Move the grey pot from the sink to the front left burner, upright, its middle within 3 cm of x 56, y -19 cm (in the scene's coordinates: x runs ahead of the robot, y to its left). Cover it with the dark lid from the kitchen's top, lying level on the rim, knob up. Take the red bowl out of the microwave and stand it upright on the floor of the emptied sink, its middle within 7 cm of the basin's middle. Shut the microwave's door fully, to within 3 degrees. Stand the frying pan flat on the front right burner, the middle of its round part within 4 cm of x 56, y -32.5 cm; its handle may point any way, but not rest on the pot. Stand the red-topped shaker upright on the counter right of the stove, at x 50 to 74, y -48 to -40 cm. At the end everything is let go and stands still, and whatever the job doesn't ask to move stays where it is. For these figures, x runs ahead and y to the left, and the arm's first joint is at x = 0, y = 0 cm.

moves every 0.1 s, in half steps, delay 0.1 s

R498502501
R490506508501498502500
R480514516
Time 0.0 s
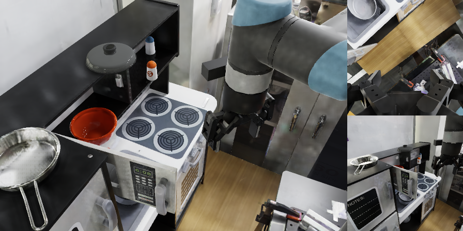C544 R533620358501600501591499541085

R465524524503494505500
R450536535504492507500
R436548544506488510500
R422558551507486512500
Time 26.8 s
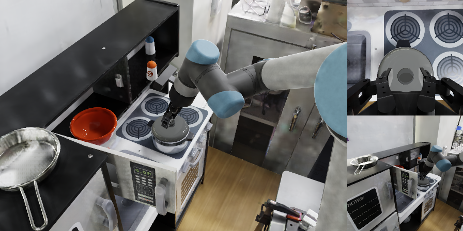C544 R497670425470594515546500589047

hold
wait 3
R506472493497510503500
R510442486496520507500
R508416459495534513500
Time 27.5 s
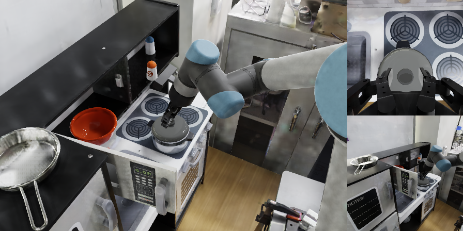C544 R497669425470594516547500589047

R504398433496544517500
R496392406495552521500
R489390386494556523500
R478392373494558523500
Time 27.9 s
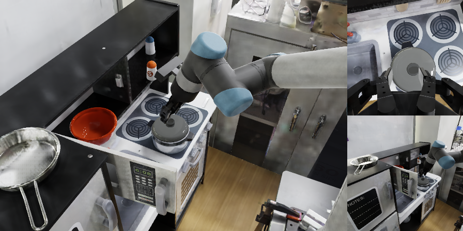C544 R498658418467592520560505580047

R471394367494558525500
R460394369494558525500
R452394369494558525500
R442394376494558525500
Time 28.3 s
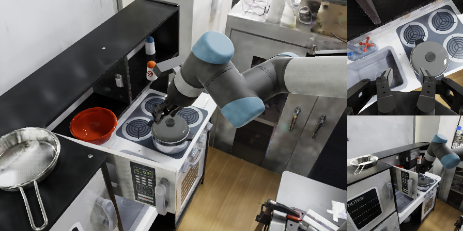C544 R494645403463589526577514563047

R433394380494558525500
R414394396494560525500
R400394411494560525500
R394402428494556523500
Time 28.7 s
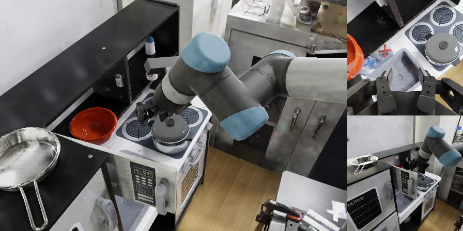C544 R486633389462586533588523542047

R392410444495550521500
R417436461496536516500
R444458476498524510500
R468476488499514506500
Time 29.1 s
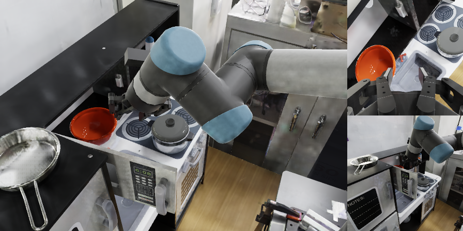C544 R474623382462584539592532522047

R483488494500506502500
R492494498
R496496499
hold
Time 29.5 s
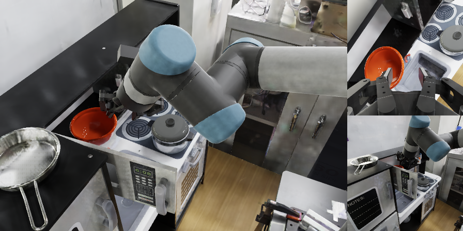C544 R471621380462583540592533518047

hold
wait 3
R495512505
R489520510500502502500
R482530514
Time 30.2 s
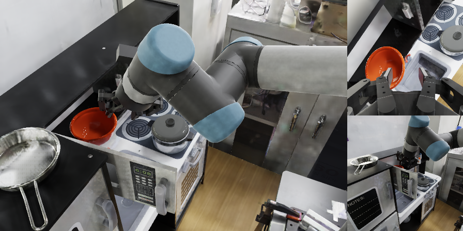C544 R471620380462583540592533519047

R480536516
R477540517
R482536516
R481538518
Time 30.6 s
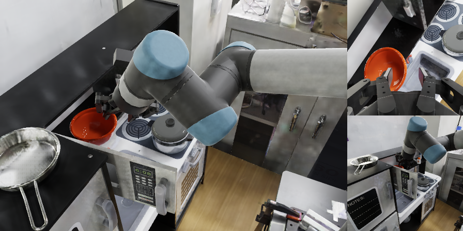C544 R468624382462583541592534518047

R483540518
R485538517
R488534516
R490528514
